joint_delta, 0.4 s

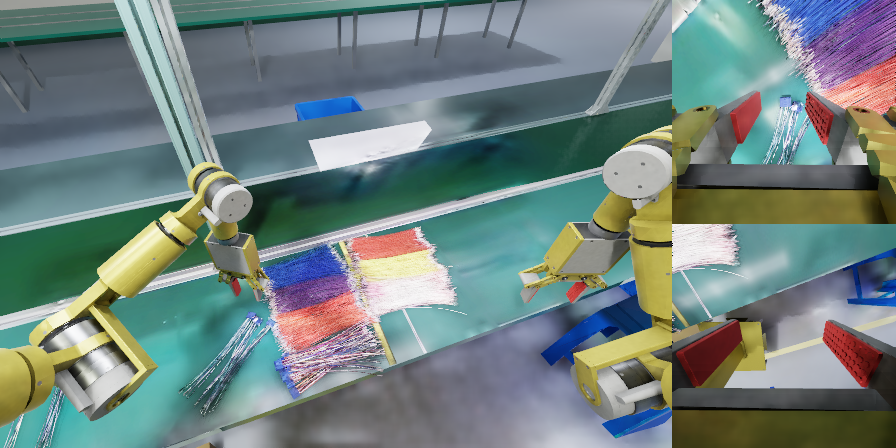R joints -57 84 -108 115 24 -143 -147, 413 -429 191, -1 0 -100, -1 -100 1, 83. L joints -128 -98 133 -77 -21 109 -34, 504 222 81, 0 0 -100, -23 -97 0, 49. Torso joints 214. Base. Camera 59 1 764, 71 0 -71, -1 -100 -1

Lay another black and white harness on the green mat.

L510510522506490476488501
